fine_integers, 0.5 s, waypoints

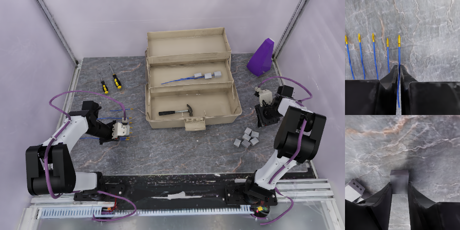R 328 -405 19, 36 12 -93, 30 -95 -1, 24. L 221 253 60, 11 -57 -81, -99 -4 -11, 2. Camera -166 -18 943, 50 3 -86, 2 -100 -2
32848,-40533,1905,-29817,-4619,-5837,2357,22066,25261,5999,19166,-19023,7231,154

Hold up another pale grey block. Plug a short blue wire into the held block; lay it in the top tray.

32818,-40547,6366,-29996,-4813,-6983,0,22151,25291,5987,19219,-18947,7161,0
